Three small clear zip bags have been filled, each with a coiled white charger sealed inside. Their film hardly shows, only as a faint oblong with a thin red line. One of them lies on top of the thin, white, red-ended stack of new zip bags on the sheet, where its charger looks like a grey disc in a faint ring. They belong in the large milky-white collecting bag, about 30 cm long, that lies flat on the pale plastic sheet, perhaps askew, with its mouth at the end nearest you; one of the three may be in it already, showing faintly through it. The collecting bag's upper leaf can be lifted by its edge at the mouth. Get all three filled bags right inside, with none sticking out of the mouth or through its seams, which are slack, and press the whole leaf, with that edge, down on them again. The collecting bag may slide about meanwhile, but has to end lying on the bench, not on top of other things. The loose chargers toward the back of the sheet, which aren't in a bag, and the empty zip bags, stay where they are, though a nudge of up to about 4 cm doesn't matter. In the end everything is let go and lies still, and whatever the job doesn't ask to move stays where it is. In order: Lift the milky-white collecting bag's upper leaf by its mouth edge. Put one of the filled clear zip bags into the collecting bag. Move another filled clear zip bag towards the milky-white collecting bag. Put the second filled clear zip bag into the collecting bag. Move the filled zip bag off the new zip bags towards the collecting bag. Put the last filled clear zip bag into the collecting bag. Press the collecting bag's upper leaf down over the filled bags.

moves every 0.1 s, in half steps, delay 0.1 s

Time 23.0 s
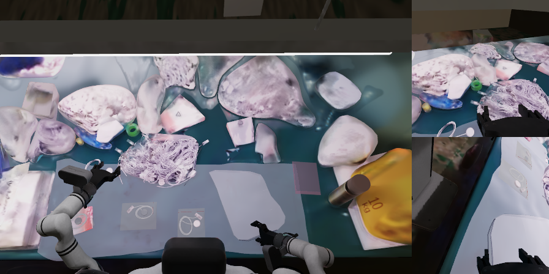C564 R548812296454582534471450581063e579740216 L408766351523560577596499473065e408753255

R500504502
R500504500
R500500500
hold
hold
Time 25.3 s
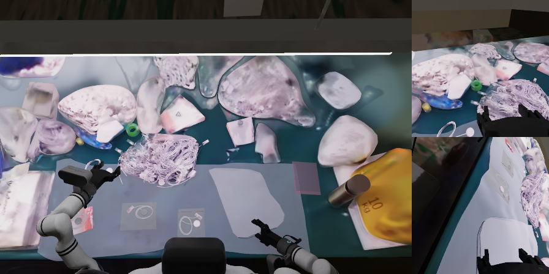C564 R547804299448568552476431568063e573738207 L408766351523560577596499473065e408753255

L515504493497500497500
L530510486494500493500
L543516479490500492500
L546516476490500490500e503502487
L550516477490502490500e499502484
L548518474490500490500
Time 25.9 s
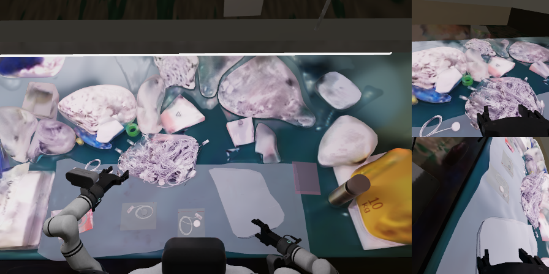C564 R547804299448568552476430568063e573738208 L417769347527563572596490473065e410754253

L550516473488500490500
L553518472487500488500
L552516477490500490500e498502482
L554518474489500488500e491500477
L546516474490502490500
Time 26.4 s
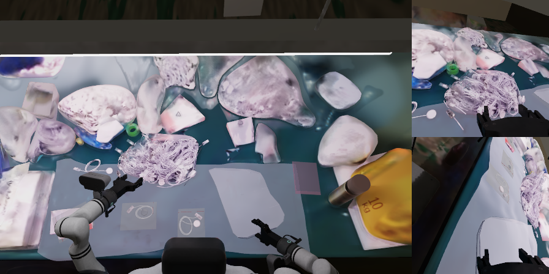C564 R547804299448568552475430568063e573738208 L430774341534568566594477475065e412755251

L548516476490500490500
L554516474490500490500
L553518472487500488500e494498481
L551516473487500488500e481496479
L544516474490502492500
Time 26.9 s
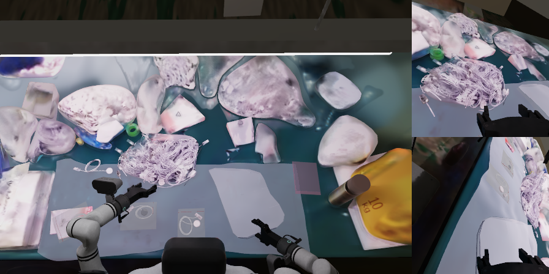C564 R547804299448568552475430568063e573738208 L444778334541570558591465478065e414756248

L548516476490500490500
L552516475489500488500
L554516474489500488500e492498483
L552516475489500488500e482496481
L546518474490500492500
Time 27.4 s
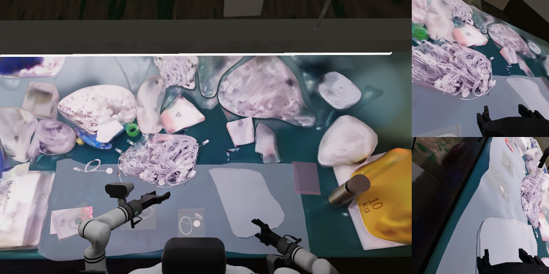C564 R547804299448568552475430568063e573738208 L457782328548571551587454482065e415756244

L548518476488500490500
L554514474489500488500e500500490
L552516475489500488500e489496486
L546518474490500490500
L546518476488498490500
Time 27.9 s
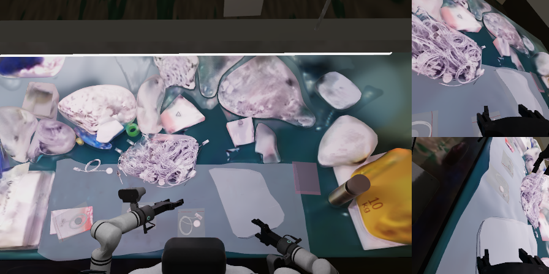C564 R547804299448568552475430568063e573738208 L470786321555571544582444487065e415756241

L552516475487498488500e500500492
L552516475489500488500e488496492
L546520474490502490500
L548518476487500488500
L552516477487498488500
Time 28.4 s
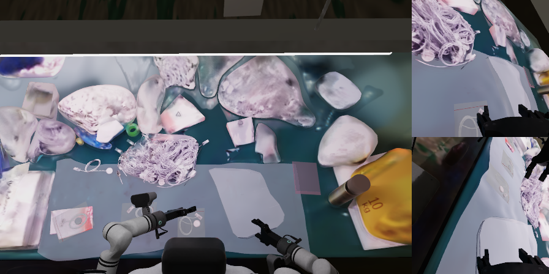C564 R547804299448568552475430568063e573738208 L483790314562569537576435493065e417756239

L552516477489498488500e489498498
L552516475489500488500e478496501
L546518474490502492500
R494488511 L550516475490500490500
R491476524500502500500 L552514477489500488500e498500502
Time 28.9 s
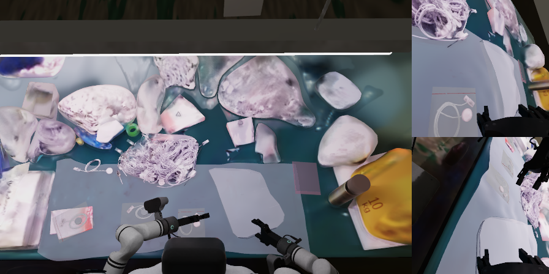C564 R547803299449568552476431568063e573738208 L496795308569566530569428500065e418756238

R485474536 L552516477487498488500e488498509
R482480543 L548518476490500490500
R477488548 L548518476490500490500
R476494552 L550514477489500488500
R475498554 L550514483492500490500e494500520
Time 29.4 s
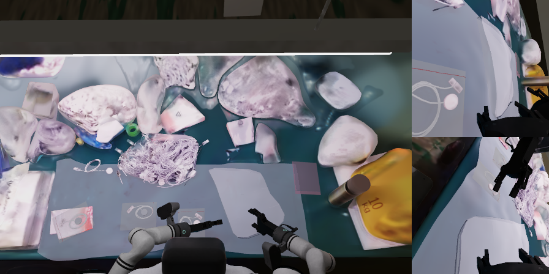C564 R543799309449569552476431568063e576741214 L509799302575562524562422509065e419756238

R474498552 L545516489492500491500e485500528
R482498530 L522512495
R485500526 L520512500497500497500
R485504528 L525516503e492500528
R487502523 L522510499e483498534
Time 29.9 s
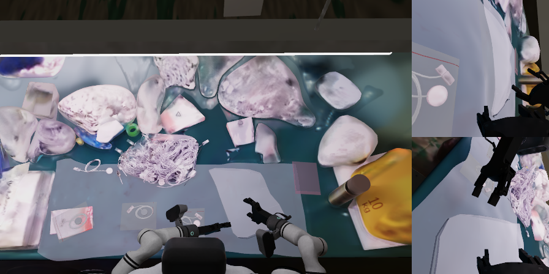C564 R539799319449569552476431568063e578745223 L517803300578558521557419513065e419757242

R492504512 L515510503500502500500
R495508505 L513514505
R495508503 L515510505
R495506503 L513504505e484494532
R496506501 L511506504500500498500e477492538
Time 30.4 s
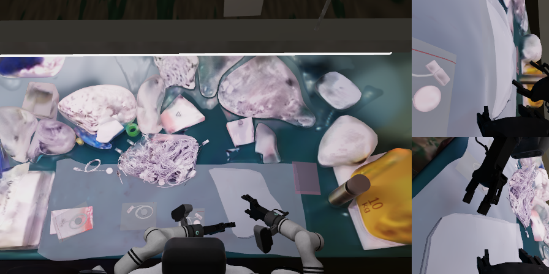C564 R538800322449568552476430568063e577746227 L522805300579558520556419514065e418757247

R498506500 L505510503
R498506500 L507510503
R496506501 L511508502
R496504499 L511504502500500498500e490494529
L506502499e485492528
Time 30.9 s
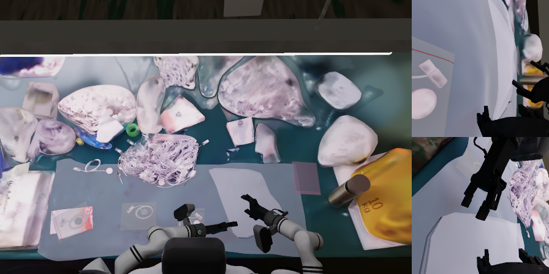C564 R537801322449568552476430568063e577747227 L524807301579558520556418515065e417756252

L497502503
hold
hold
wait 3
L506506501
L513512503
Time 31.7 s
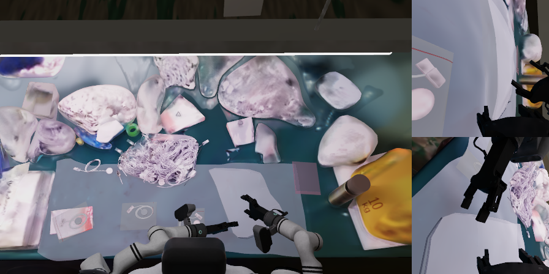C564 R537801322449568552476430568063e577747227 L524807301580557520555418514065e415755255

L519512504
L521510504e513496532
L500500500500500500500
L500500500
L504502499
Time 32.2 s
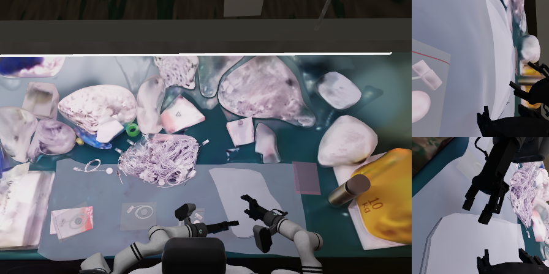C564 R537801322449568552476430568063e577747227 L525807302580557521555418514064e415755256

L504496499
L504498499
hold
L507500503
L509504504498500502500
L511502506
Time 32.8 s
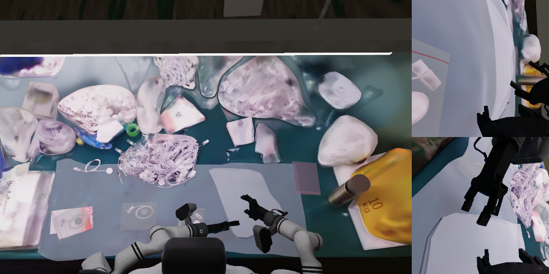C564 R537801322449568552476430568063e577747227 L526807302580557520555418514064e416755257

L513500503e500494529
L511502504e495492534
L508502507
L505502505
L509500504
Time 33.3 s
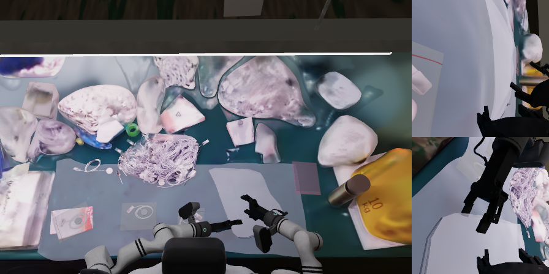C564 R537801322449568552476430568063e577747227 L528808303579557520556418514064e417754261

L511500506e503494522
L511498504e500492527
L505498503
L501498504
L498494502
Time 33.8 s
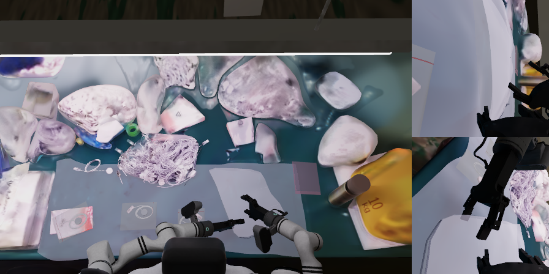C564 R537801322449568552476430568063e577747227 L531807304579557520555418514064e418753265

L500488502
L500488502e492492518
L498490500e490490521
L498490502
L500492502
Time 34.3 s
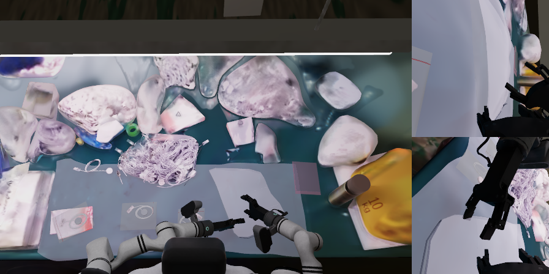C564 R537801322449568552476430568063e577747227 L531805304579557520555418515064e417752267

L498496500
hold
hold
hold
hold
R515496495495502497460
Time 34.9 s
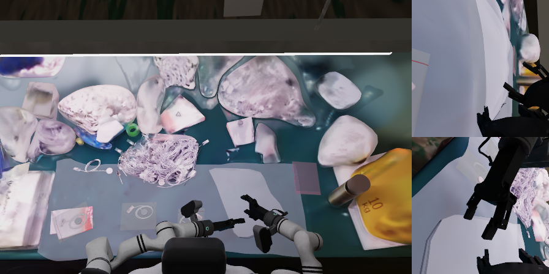C564 R537801322449568552476430568063e577747227 L531804304579557520556418514064e417752267

R530494489491502494460
R541498479483502485460
R538504467478502482468 Le495492517
R532510458477500480479 Le494490520
R529516453475502479494
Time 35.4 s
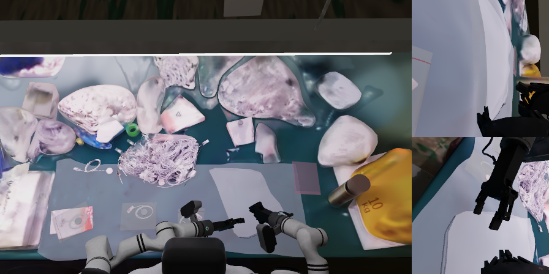C564 R544802316457579543473443578003e582744230 L530804304579557520555418515064e416752268

R527516451473500479500
R527514453473500479500
R527514453473502479500 L502506500
R525516452475502479500 L500514500
R517508474487500486500 L496512501e495490517
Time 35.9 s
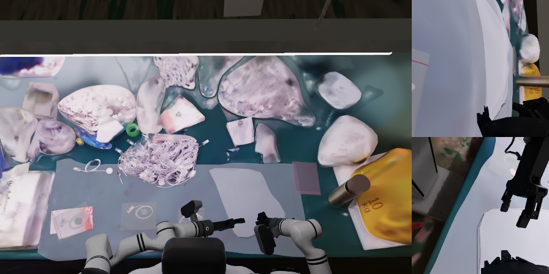C564 R550806303472594522468470590000e587742236 L530805304580557520555418514064e416751270

R510510479490498492500 L498508500e496490519
R511516473488500490500 L498506502
R511516473488502490500 L498508500
R505514483492502493500 L500506502
R500514490 L503504503
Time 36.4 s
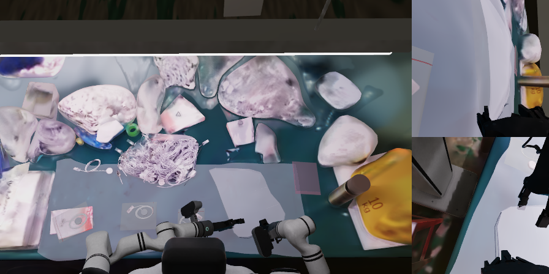C564 R553810296480597511467483593000e587742240 L530806304579557520555418514064e415750271

R500514490498500498500 L507500503
R502512491 L506500501
R501508494498500498500 L504500501
R502510498 L505502503e502492518
R500510500 L505502503e504492520
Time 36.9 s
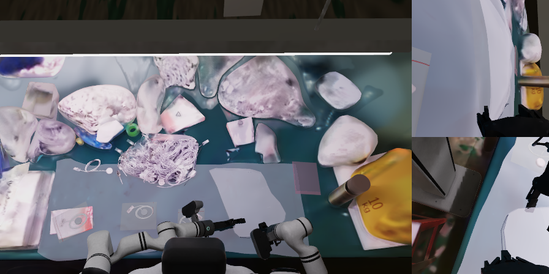C564 R553813293482598509466486593000e586743239 L532806304580557520555418515064e416750272

R500512502 L503502503
R500508500 L501502504
R502504500
hold
hold
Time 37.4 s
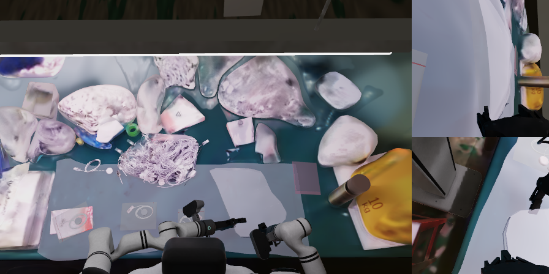C564 R552815293482598508466486593000e586743238 L532807305579557520556418514064e417749274

hold
hold
hold
hold
R500504502500498498500
R499510504
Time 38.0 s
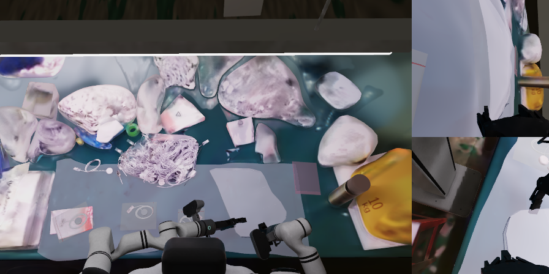C564 R553815293482598508466486593000e586743238 L532807305579557520556418514064e417749274

R497510507500496500500
R497510505
R498510502
R498508502
R500504500
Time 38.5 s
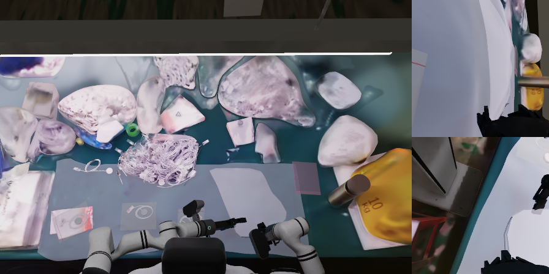C564 R552818294482598508464486592000e585744239 L532807305579557520556418514064e417749274

R500504500
R500504500
R500504500
R500504500
R500504500
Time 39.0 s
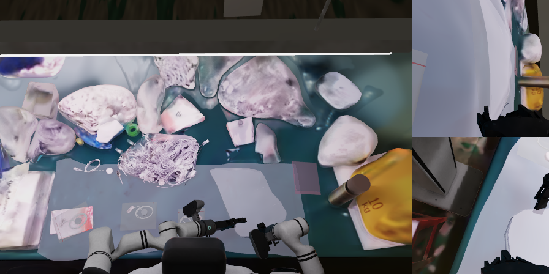C564 R552819294482598508464486592000e585744239 L532807305579557520556418514064e417749274

R500504500
R500506500
R500506500
R500500500
hold
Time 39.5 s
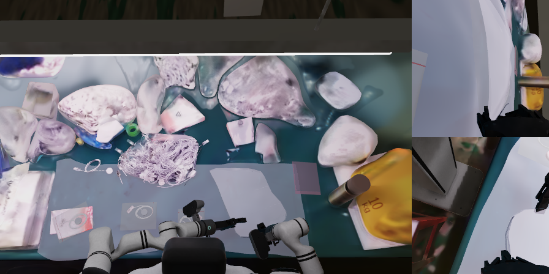C564 R552819294482598508464486592000e585744238 L532807305579557520556418514064e417749274

hold
R500496500
R502494500
R502496500
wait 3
R500496500495500497500 L493484504
R500494498489500496500 L483466508498502500500
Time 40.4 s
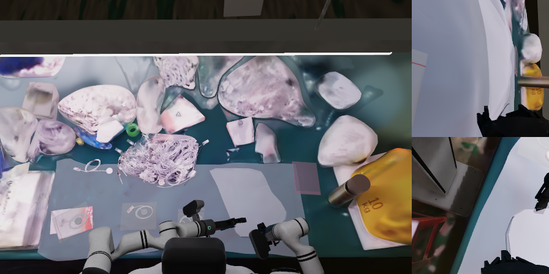C564 R553819294483598507465487593000e585744239 L532806305579558520556418514064e417748275

R500496498493498497500 L486460521
R500496498 L492470528
R503498493 L499474525
R503500495 L501482514
R503500495 L503492514
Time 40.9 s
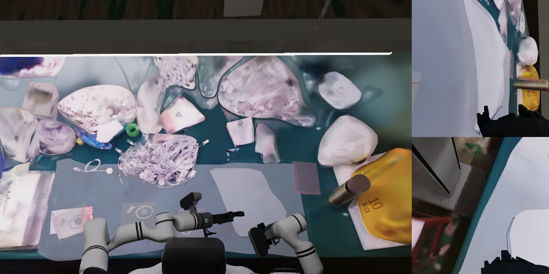C564 R553818293484599503464491593000e585744242 L530799310579558519556418515064e414744281

L505498515
R502500498 L504498518
R500502498 L505498513
R502502498 L505498513
L504498509
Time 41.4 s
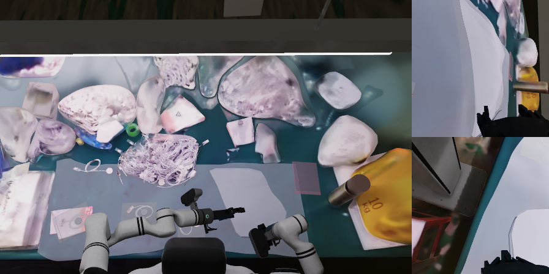C564 R553818292484599503464491593000e585744241 L531799313579558519556418515064e415742284

L501502506
R500502500 L501508506
L500508502
hold
L503498497
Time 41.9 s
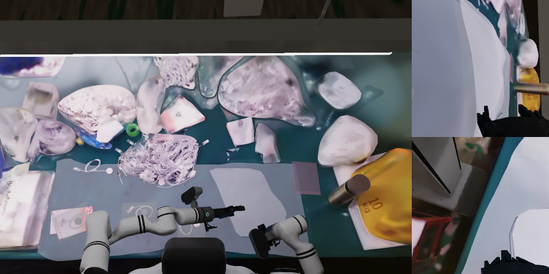C564 R553818292484599503464491593000e585744241 L531800315579558519556418515064e416741286

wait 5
L500502500
L500504500
L500508500
L500508500
L500508498
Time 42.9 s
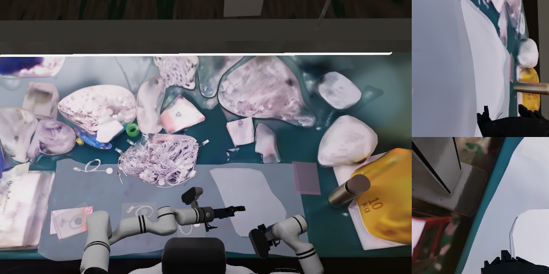C564 R553818292484599503464491593000e585744241 L531800315579558519556418515064e416741286

L500508500
L500508500
L500508500
L500506498
L500508498
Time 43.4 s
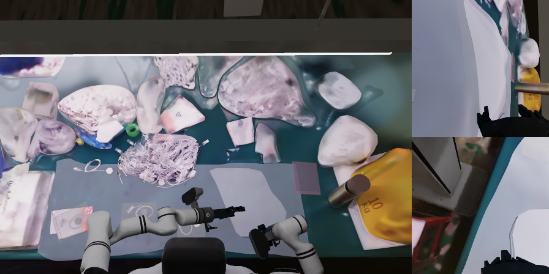C564 R553818292484599503464491593000e585744241 L531802315579558519556418515064e416741286

L500508500
L500508500
L500504500
hold
hold
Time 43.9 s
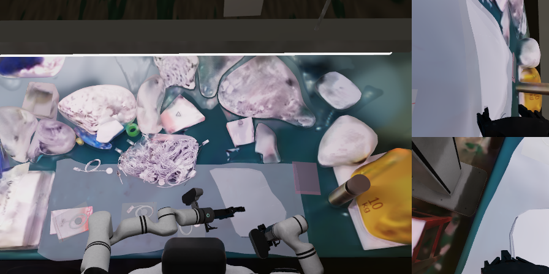C564 R553818292484599503464491593000e585744241 L531803315579558519556418515064e417741286

hold
L500504500
L500506500
L500506500
L500506500
L500508500
L500508498
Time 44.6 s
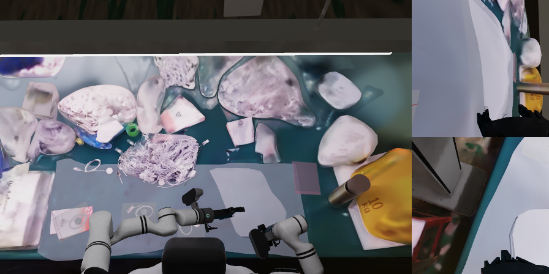C564 R553818292484599503464491593000e585744241 L531805315579558519556418515064e417741286

L500506500
L500508500
L498508500
L498510498
L500500500
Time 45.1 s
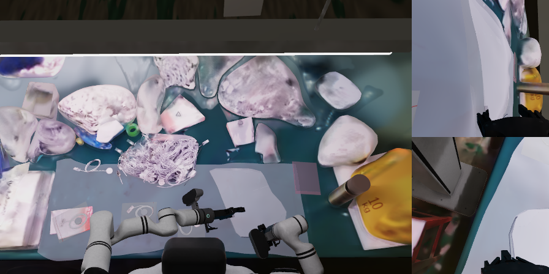C564 R553818292484599503464491593000e585744241 L532805315580557519555418514064e418741286

hold
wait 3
L500502500
L500504500
hold
hold
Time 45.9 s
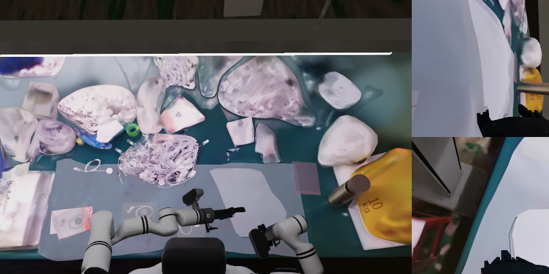C564 R553818292484599503464491593000e585744241 L532805315580558519556418515064e418741286

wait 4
R500500502
R498502502
R499504504
R499504504
R499502504
R497500505
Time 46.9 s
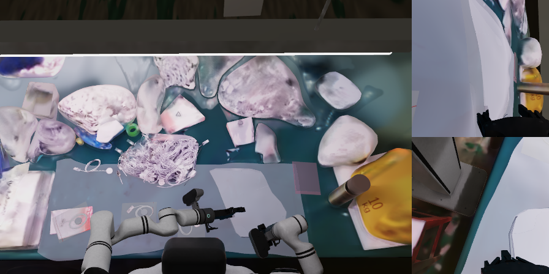C564 R553819292484599503464491593000e585744241 L532806315580557519556418515064e418741286

R500500500
hold
R500498500
R502496500
hold
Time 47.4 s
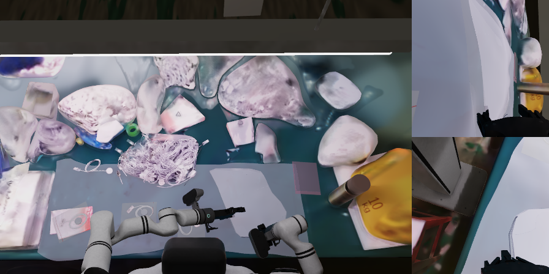C564 R553819292484599503464491593000e585744241 L532806315580557519556418515064e418741286

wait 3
R500500502
R499500504
R497500505
R495498507
R497500507
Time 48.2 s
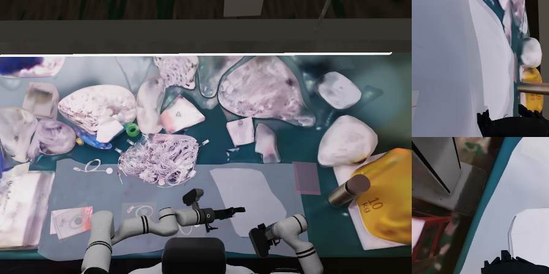C564 R553819292484599503464491593000e585744241 L532806315580557519556418515064e418741286

R497500507
R495500507
R495500507
R497500505
hold
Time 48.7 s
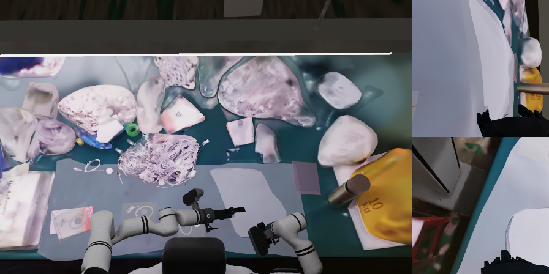C564 R553819294484599503464491593000e585745243 L532806315580557519556418515064e418741286

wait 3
R499502504
R499502504
R499500504
R499500504
R499500504
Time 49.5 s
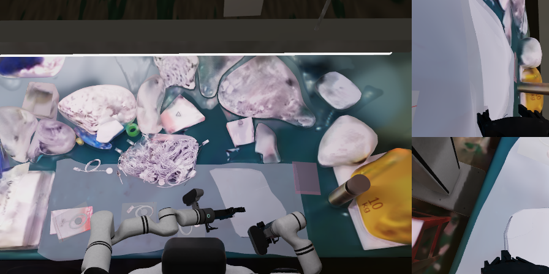C564 R552819294484599503464491593000e584745244 L532806315580558519556418515064e418741286

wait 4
R498498502
hold
R498496502
R498496502
R498494500
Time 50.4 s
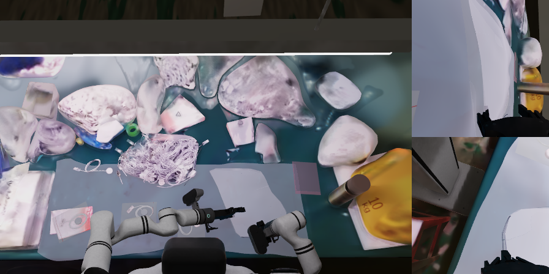C564 R552818295484599504464491593000e584745244 L532806315580558519556418515064e418741286

R500492498
R500492498
R502492498
R501492496
R501492496
